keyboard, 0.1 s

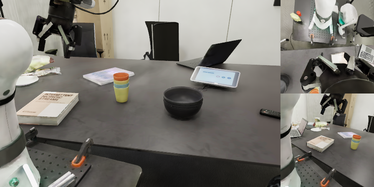R -271 145 644, -25 94 -24, -95 -19 24, 88. Camera 459, 0 40 92, 100 0 0

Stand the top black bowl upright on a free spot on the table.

> d12 f4 w7 e1 l1 x40
